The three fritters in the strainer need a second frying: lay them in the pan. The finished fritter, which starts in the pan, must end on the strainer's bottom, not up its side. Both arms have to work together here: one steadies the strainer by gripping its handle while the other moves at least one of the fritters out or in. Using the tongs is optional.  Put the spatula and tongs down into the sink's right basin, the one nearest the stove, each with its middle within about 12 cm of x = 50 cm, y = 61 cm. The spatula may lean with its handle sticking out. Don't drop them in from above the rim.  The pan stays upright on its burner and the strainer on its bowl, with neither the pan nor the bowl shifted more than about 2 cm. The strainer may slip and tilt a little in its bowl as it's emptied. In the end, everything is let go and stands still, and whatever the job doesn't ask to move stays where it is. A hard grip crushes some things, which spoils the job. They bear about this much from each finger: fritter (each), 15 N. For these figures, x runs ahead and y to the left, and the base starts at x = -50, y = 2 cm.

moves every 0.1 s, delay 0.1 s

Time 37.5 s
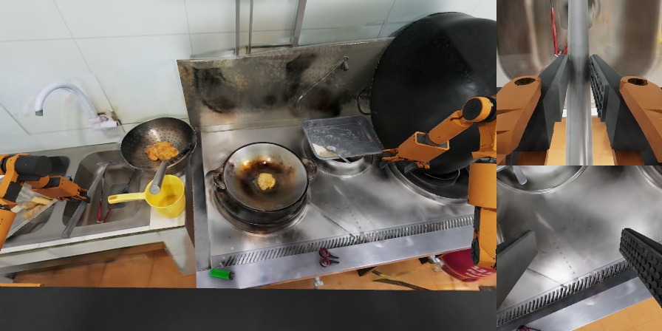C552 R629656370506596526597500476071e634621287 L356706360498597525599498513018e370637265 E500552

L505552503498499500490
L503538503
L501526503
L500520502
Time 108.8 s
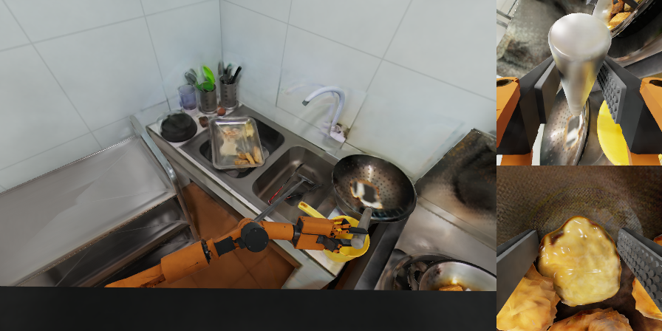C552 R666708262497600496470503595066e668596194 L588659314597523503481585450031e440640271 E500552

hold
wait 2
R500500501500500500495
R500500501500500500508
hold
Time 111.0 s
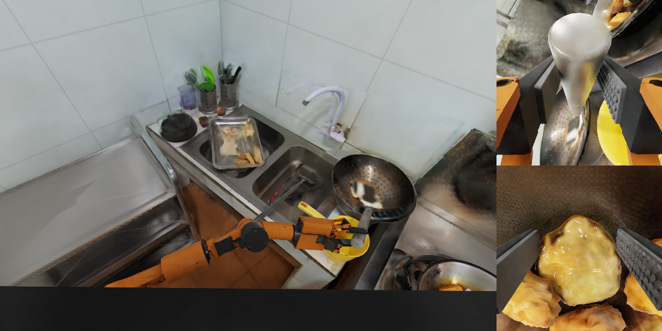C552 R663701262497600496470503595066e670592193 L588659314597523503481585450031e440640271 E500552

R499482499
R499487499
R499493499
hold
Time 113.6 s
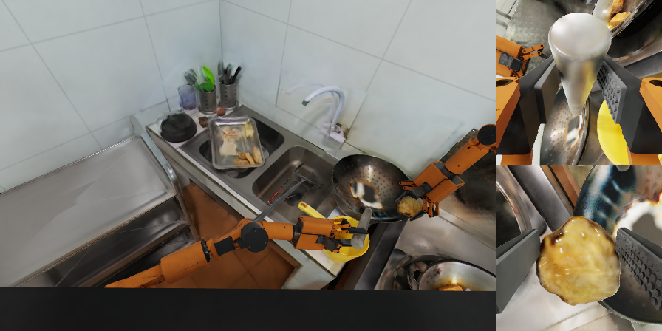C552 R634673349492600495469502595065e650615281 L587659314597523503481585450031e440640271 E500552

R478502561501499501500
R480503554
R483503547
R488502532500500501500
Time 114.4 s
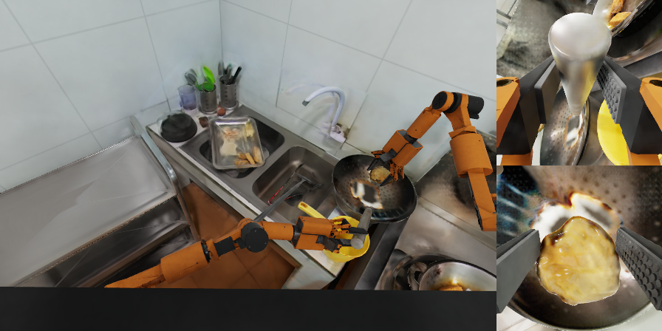C552 R624675376490599495468501595065e634606305 L587659314597523503481585450031e440640271 E500552

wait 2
R499506499
R500512499
R500524498500498500500
R499533498
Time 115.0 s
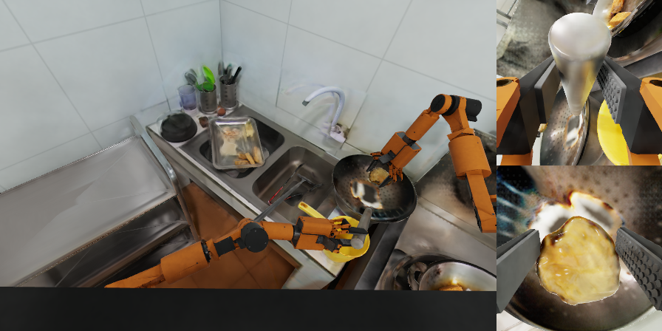C552 R625680376490599496467501594065e634608304 L587659314597523503481585450031e440640271 E500552

R498538496500498500500
R498538496
R498531497
R498523498e489508499
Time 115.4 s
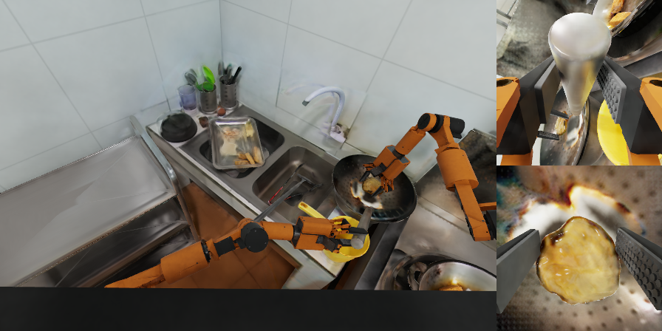C552 R624695375490599495466501594065e631612302 L587659314597523503481585450031e440640271 E500552

R498516499500499500514e490507499
R497512499500499500508
R499505500500500500506
hold
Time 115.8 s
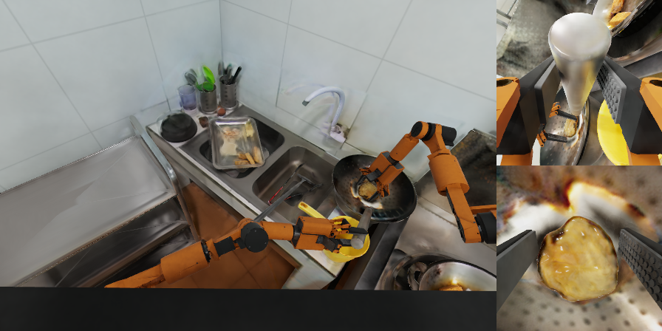C552 R624699375491599496465501594071e628614302 L587659314597523503481585450031e440640271 E500552

hold
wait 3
R498494499
R496488499
R499474498
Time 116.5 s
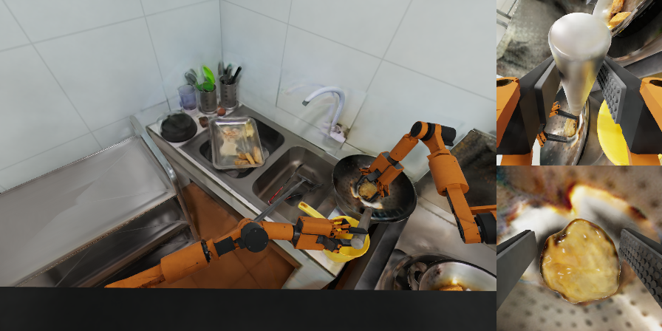C552 R623697374491599495465501594071e629614302 L587659314597523503481585450031e440640271 E500552

R503463497
R511451497
R515443497
R515447498
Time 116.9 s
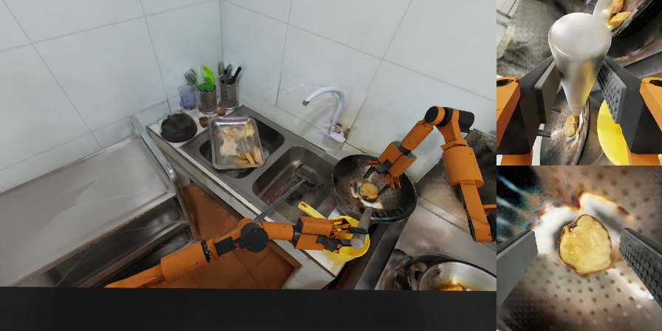C552 R626678372491599495465502594071e634610302 L587659314597523503481585450031e440640271 E500552

R513454498
R510468499e501492505
R506480500e496496504
R501492499
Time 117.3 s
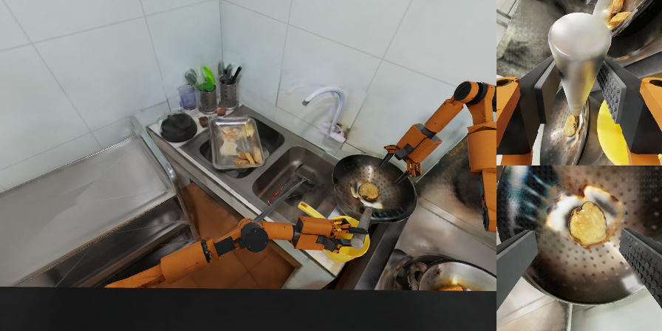C552 R630664372491599495465501594071e637606303 L587659314597523503481585450031e440640271 E500552

hold
hold
hold
L500500500500500500540
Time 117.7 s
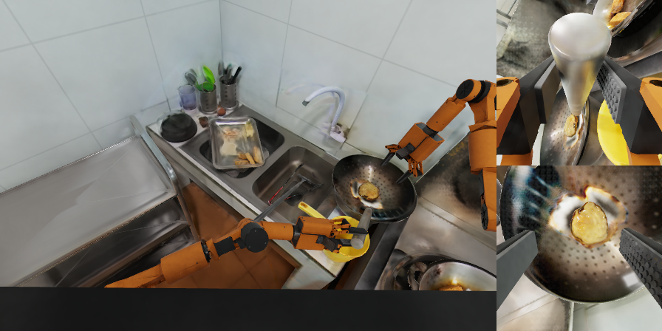C552 R630663372491599495465501594071e636606304 L587659314597523503481585450031e440640271 E500552

L500500501500500500540
L500500500500500500532
L500500500500500500513
hold
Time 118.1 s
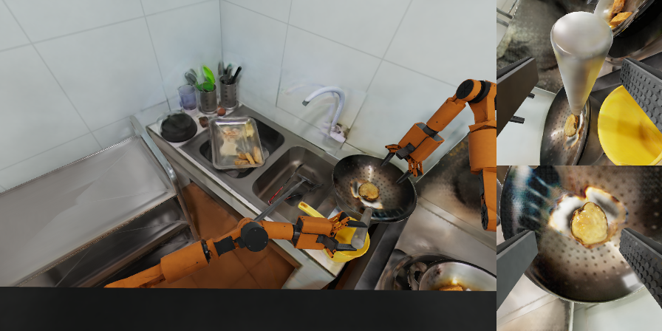C552 R630663372491599495465501594071e636606304 L588658314597523503482585450070e440640271 E500552

hold
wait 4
L493498500
L487497499
L473495499
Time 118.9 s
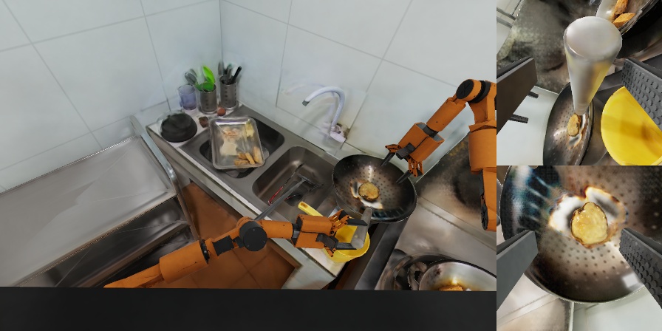C552 R630663372491599495465501594071e636606304 L585656314597522503483585450070e436641270 E500552

L461493499
L457494499
L458494498e469511487
L469496499e479508487
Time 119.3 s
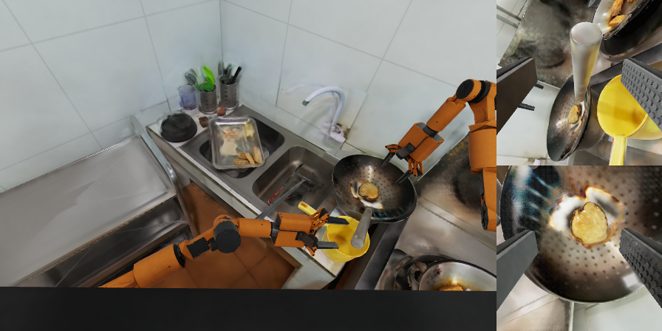C552 R630663372491599495465501594071e636606304 L569653314598522503483585450070e426645268 E500552

L480498499
L491499499
L497501500
hold
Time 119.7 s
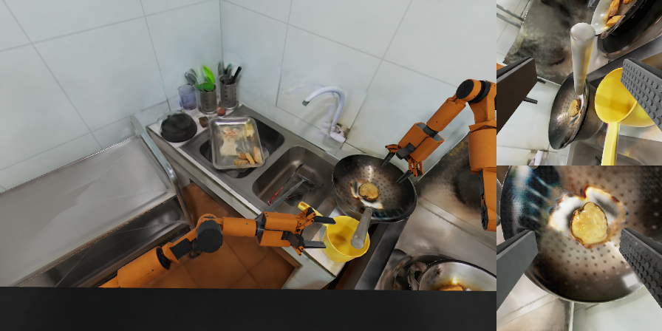C552 R630663372491599495465501594071e636606304 L564652314597522503483585450070e421647265 E500552

hold
hold
hold
hold
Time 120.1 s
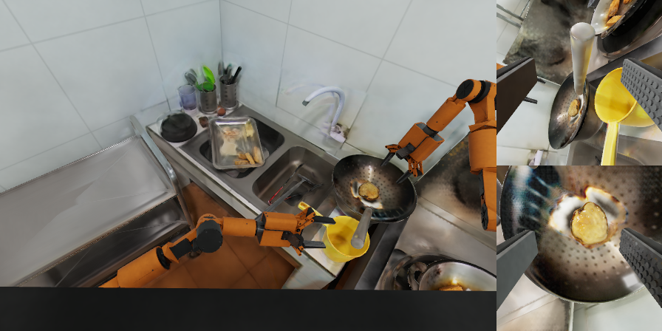C552 R630663372491599495465501594071e636606304 L564652314597522503483585450070e421647265 E500552

hold
hold
hold
hold
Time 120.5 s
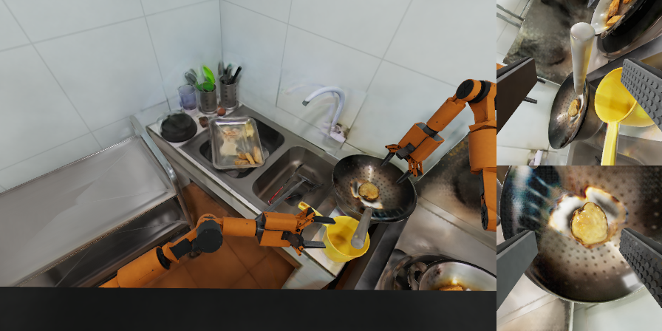C552 R630663372491599495465501594071e636606304 L564652314597522503483585450070e421647265 E500552

hold
hold
hold
hold
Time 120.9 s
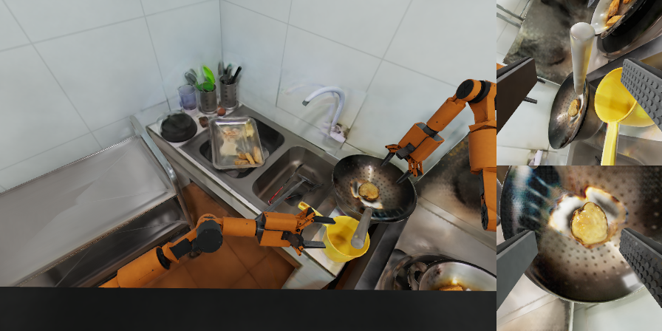C552 R630663372491599495465501594071e636606304 L564652314597522503483585450070e421647265 E500552

done
